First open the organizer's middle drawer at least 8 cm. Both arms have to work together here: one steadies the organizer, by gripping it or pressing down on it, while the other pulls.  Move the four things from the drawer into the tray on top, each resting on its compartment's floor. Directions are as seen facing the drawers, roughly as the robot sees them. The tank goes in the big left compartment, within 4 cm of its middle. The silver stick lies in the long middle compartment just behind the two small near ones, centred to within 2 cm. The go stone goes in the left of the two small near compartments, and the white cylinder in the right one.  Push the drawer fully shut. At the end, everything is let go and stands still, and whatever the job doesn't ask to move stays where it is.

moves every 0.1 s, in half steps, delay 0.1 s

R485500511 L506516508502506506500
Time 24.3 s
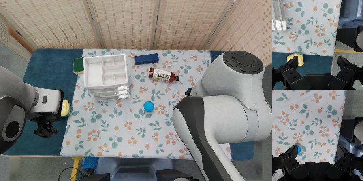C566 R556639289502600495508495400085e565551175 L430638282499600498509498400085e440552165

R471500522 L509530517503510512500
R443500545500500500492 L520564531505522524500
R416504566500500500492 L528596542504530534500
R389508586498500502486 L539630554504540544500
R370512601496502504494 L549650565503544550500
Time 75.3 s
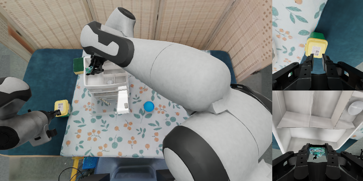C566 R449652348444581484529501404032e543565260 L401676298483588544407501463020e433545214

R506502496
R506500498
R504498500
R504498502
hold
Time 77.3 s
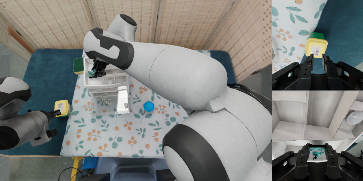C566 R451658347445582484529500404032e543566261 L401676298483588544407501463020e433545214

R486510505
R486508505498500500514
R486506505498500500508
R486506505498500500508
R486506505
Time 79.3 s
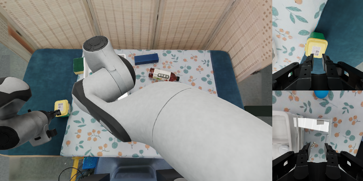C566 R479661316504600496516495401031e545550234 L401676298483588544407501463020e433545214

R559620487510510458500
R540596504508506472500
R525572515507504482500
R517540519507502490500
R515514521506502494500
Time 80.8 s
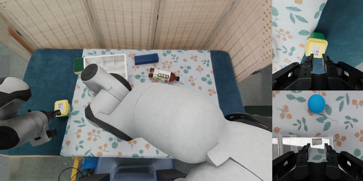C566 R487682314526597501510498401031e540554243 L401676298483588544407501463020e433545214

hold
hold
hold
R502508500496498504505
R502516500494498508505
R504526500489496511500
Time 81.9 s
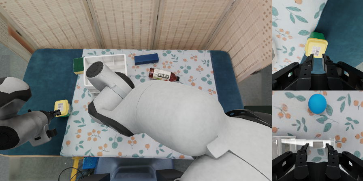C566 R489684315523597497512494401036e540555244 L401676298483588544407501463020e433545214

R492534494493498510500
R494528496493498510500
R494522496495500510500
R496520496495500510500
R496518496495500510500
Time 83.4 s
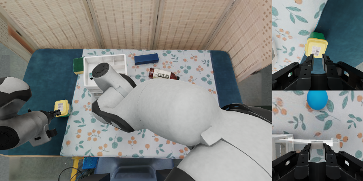C566 R489689315519598494512492401026e540557247 L401676298483588544407501463020e433545214

R496504494
R496504494
R496504494
R496494494
R494486494
R495462488
R495440484
R497402478500498500490
R504368472502498502490
R503340482506500506490
R505324490508500508490
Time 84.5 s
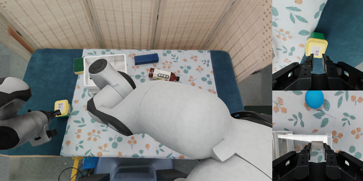C566 R486680313516598493513491401026e542554242 L401676298483588544407501463020e433545214

R503340522509500511490
R499362554509500513490
R493396588507500512490
R486426611503500512490
R482450617501500510490
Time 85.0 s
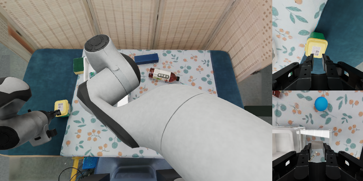C566 R485654320507600500513499401026e547548231 L401676298483588544407501463020e433545214

R476466617500502508490
R475490589498502506490
R477508563
R482510533
R487502515
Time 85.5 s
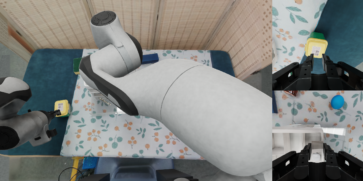C566 R484651337501600502512501401026e546552240 L401676298483588544407501463020e433545214

R492490508
R494482506
R494480504
R496482502
R496490500
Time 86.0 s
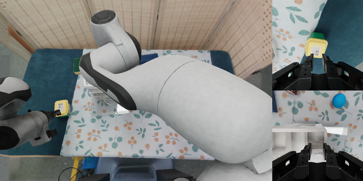C566 R483652338501600501512501401026e545553243 L401676298483588544407501463020e433545214

R498496498
hold
R502504498
R504504500
R504504502
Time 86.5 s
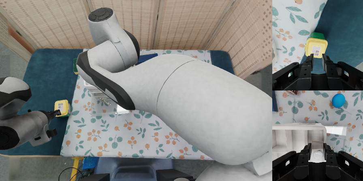C566 R482650338502600500513500401026e545553242 L401676298483588544407501463020e433545214

R504504500
hold
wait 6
R502510500
R502520502
R502520502
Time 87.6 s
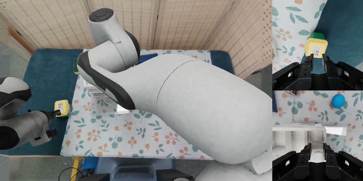C566 R482651338502600500513500401026e545553243 L401676298483588544407501463020e433545214

R500520504
R500514506
R500512506
R500506506
R502504506
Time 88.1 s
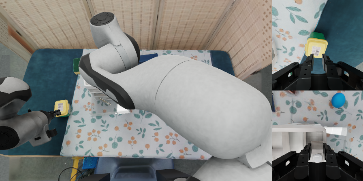C566 R482654338502600499513499401026e544554244 L401676298483588544407501463020e433545214

R502500506502500500514
R502498506504500500506
R502498504504500500506
R502498504
R498486494502504500500
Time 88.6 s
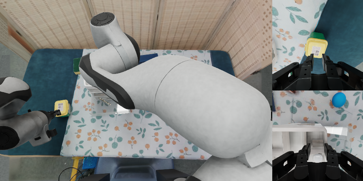C566 R482654338502600500513499401032e544554244 L401676298483588544407501463020e433545214

R493472486502508502500
R473472446504528506500
R455474407505546512500
R437502374507564520500
R432532356507576526500
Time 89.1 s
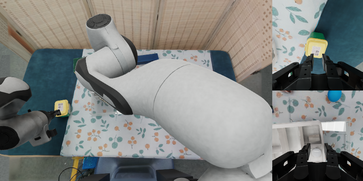C566 R477653334499600502499502400031e544552241 L401676298483588544407501463020e433545214

R449576377507580526500
R467608408505578526500
R481626445503570524492
R488630471503564522492
R488610493499544516492
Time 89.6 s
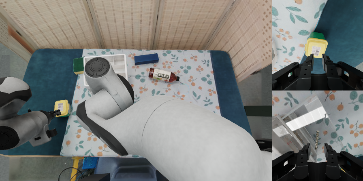C566 R467668315486598511454503411027e543550234 L401676298483588544407501463020e433545214

R489592509499528510500
R491568522500514504500
R492552528502508502500
R493530524
R489512519
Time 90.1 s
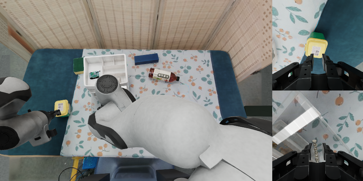C566 R467685314483598512442500419023e539554242 L401676298483588544407501463020e433545214

R487500515
R487494513
R489494513
R491498512
R496502508
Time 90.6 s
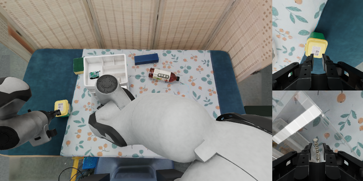C566 R466685316482597513441500419023e538555243 L401676298483588544407501463020e433545214

R498504504
R500506500
R500504498
hold
hold
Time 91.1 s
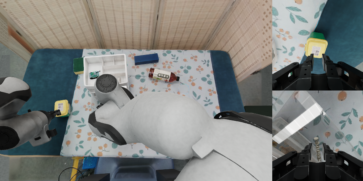C566 R465686317482597513440500420023e538556244 L401676298483588544407501463020e433545214

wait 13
R504498498498500496500
R508500496494500494500
R508504496494500492500
R506506498494500494500
R502516502
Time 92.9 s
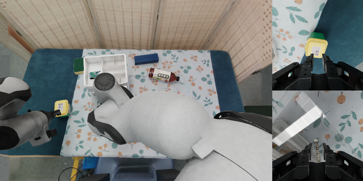C566 R466686316486598511440500420023e538556244 L401676298483588544407501463020e433545214

R498524502
R496528504
R496530504
R494528504
R492526506
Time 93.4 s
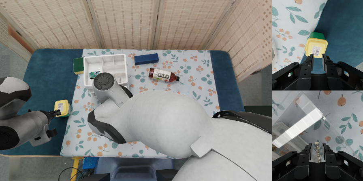C566 R467688316487599510440500420023e537556244 L401676298483588544407501463020e433545214

R490522507
R490518507
R490516507
R490516507
R490516507
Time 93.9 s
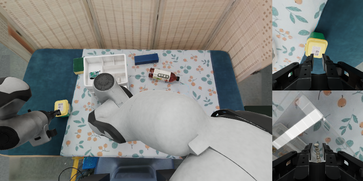C566 R467689316488599509440500420023e537557245 L401676298483588544407501463020e433545214

R490516507
R494512506500500500477
R496508504500500500477
R498500502500500500478
R500496500500500500489
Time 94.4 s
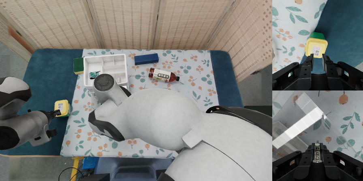C566 R466691317487599510440500420011e536558247 L401676298483588544407501463020e433545214

R502496498500500500489
R502496498500500500489
R502496498
R502496498
R502496498
R502496498
R502486496
R504476496
R505446488
R507418480
R516380471498492498490
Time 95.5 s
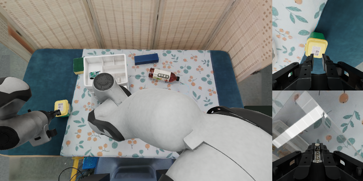C566 R466689317487599510441501420011e537557245 L401676298483588544407501463020e433545214

R522350465498484496490
R532328468496470496490
R540318472494460494490
R548326501494450494490
R551340527494444494490
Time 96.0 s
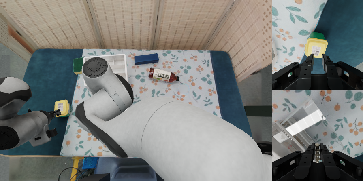C566 R469662315490599509452503412011e544549231 L401676298483588544407501463020e433545214

R548388571492444494490
R544434605490446493490
R537482630488450495490
R530516644488452493490
R522534647488456493490
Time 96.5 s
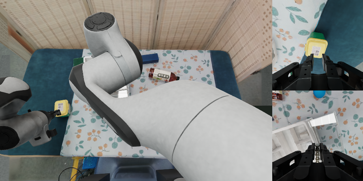C566 R479641329494600506483505402011e548548229 L401676298483588544407501463020e433545214

R518540643490458493490
R508542609492466496490
R504540576494474498490
R498526540494484498490
R495510514496488500490
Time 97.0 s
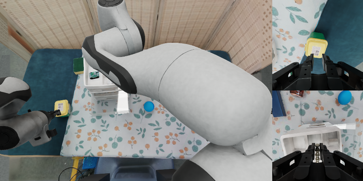C566 R484648350497600502501502400011e544556247 L401676298483588544407501463020e433545214

R496496504496490500490
R498490498498492500490
R498492498498492500490
R498494496498492500490
R500496496498494500490
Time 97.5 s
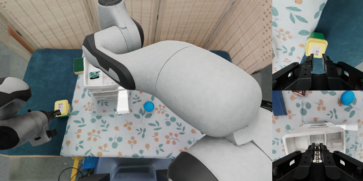C566 R483649352497600501504501400011e543557250 L401676298483588544407501463020e433545214

hold
hold
hold
hold
hold
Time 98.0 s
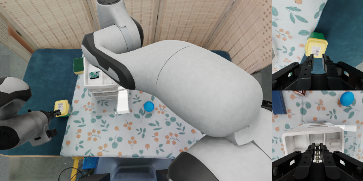C566 R483648351497600500506500400011e543557250 L401676298483588544407501463020e433545214

hold
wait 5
R500512500
R498522502
R498532502
R498538502
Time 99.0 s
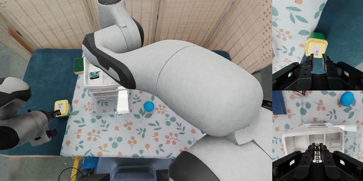C566 R483649351497600499506500400011e543558250 L401676298483588544407501463020e433545214

R498534502
R498528502
R500520502 L518502495500502500500
R500516502 L538506492500506500500
R500510500 L575510486500510500500
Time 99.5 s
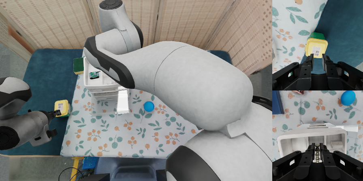C566 R483653351497600498506499400011e543559252 L402676298483588544407501463020e434545213

R500510500 L605512482502514500500
R500508500502500500514 L627514481504516502500
R500506500502500500505 L639514478506516502500
R500506500502500500505 L640512476508516504500
R500506500 L636512475508514502500
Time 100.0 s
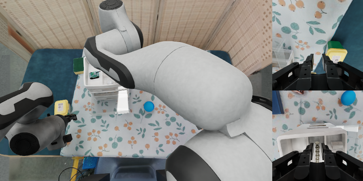C566 R483654351497600498506499400016e543559252 L425680294489588546403501475020e439545209

R500488500 L625514483506512502500
R502470500 L621518491506512502500
R491438512502500500517 L614522502504512502500
R483408523502500500517 L608526508502512502500
R466398542500500500540 L603528516502512502500
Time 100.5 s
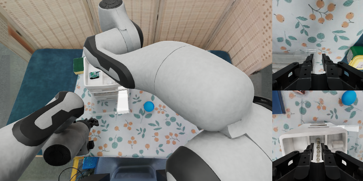C566 R483651352497600500506500400022e543559252 L447683292492587549402501482020e446545205

R451402559500500500540 L599532519500512502500
R449428561500502500540 L585534519498512502500
R449458559498502498540 L575536516496510500500
R462488544496502498529 L551532513494508498500
R472502529496504498518 L535524512492504496500
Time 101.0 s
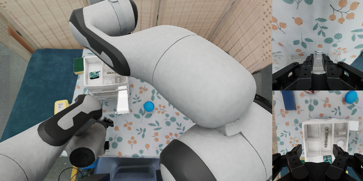C566 R476635360496600501508501400079e540562255 L462686293493585552401499488020e449545207

R481506517496504498506 L523518513494504496500
R490500507 L519512517494502496500
R492494504 L515510517496502496500
R492490502 L515508517496502496500
R492490502 L515510515496502496500
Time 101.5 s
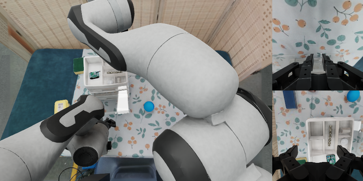C566 R475636362496600500507500400085e539565259 L464687293493585552401499489020e447545209

R494496502 L512512509494502496500
R498502504 L506510502
R502506504 L502508498
R504506502 L498502496
R504502500 L498498498
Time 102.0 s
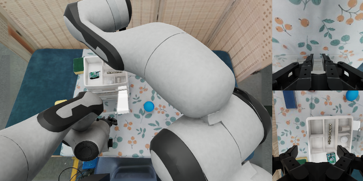C566 R474635363497600499506499400085e538566260 L466689295496587549401501490020e444546214

L498494498
R500496498 L498492500
R498496498 L498492500
R500496498 L498492500
R500498498 L498492500
L498492500
L498494500
L500494498
L500496496
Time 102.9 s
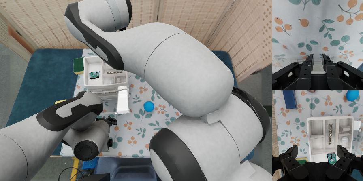C566 R474636363497600499506500400085e537567260 L465689295496587549401501490020e444546214

L500498494
L500500494
L500502492
L500504492
L500504492
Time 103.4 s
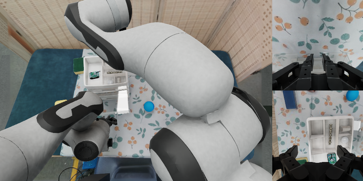C566 R474636363497600499506500400085e537567260 L465688296496586550400501490020e445546213

L500502494
hold
hold
hold
hold
L499500514
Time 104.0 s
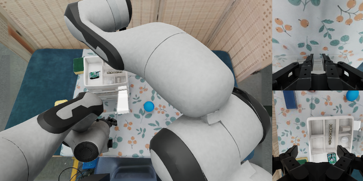C566 R474635363497600500506500400085e537566260 L465688295496587549400501490020e445546213

L497500526
L496500542
L493502556
L490504578
L487510591
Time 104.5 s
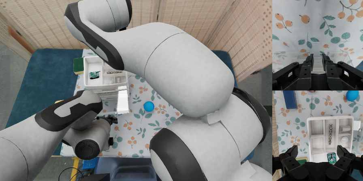C566 R474635363497600499506500400085e537566260 L466687298495586551401501489020e444546214

L484518607
L484524619
L484528617494502498500
L484532613494502498500
L487534593494502498500
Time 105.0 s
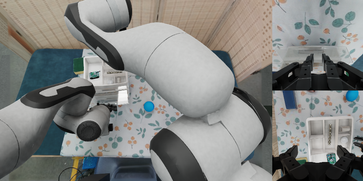C566 R474636363497600499506499400085e538566260 L464684315494585552401500489020e438547222

L488534575494502498500
L491532558494502498500
L489530547494502500500
L490528544
L488526543
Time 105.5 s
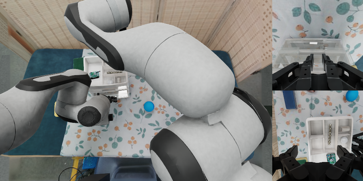C566 R474636362497600499506499400085e538566260 L464685323495585552401501488020e432550229

L488528537
L488528531
L489528525
L489528521
L491528520
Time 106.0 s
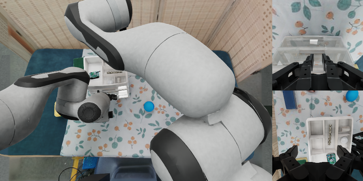C566 R474636363497600499506499400085e538566260 L463685326495585552401501488020e431551231

L491528520
L493528516
L495528510
L500524502
L502516500
